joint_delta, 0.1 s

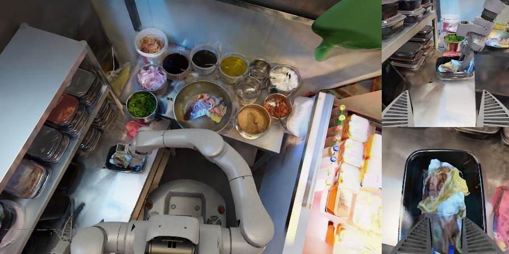R joints 34 14 -108 -74 94 -55 -6, 345 271 90, 3 31 -95, 100 -8 1, 53. L joints 170 -13 -36 -135 -40 -34 -44, 39 386 278, 82 -7 -57, -9 -100 0, 119. Camera 53 -45 1407, 34 2 -94, 5 -100 0

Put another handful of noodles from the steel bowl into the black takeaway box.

R484504495511488503506499
